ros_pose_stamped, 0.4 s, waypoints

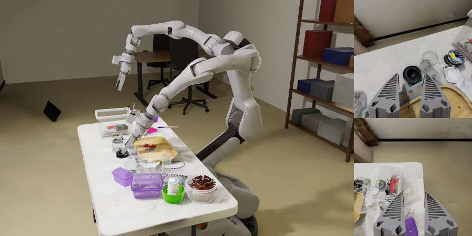R 592 -521 278, 35 0 -94, 0 -100 1, 71. L 659 -20 50, 54 -22 -81, -38 -92 0, 86. Camera 958 1691 856, -32 -88 -34, -94 34 0
right_pose: {position: {x: 0.5919, y: -0.5207, z: 0.2783}, orientation: {x: 0.984, y: 0.001, z: 0.176, w: 0.003}}
right_gripper: {position: 0.0711}
left_pose: {position: {x: 0.6595, y: -0.0196, z: 0.0504}, orientation: {x: 0.933, y: -0.187, z: 0.303, w: 0.059}}
left_gripper: {position: 0.0859}

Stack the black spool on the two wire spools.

right_pose: {position: {x: 0.5920, y: -0.5205, z: 0.2783}, orientation: {x: 0.984, y: 0.002, z: 0.176, w: 0.003}}
right_gripper: {position: 0.0724}
left_pose: {position: {x: 0.6776, y: -0.0261, z: 0.0230}, orientation: {x: 0.933, y: -0.189, z: 0.301, w: 0.058}}
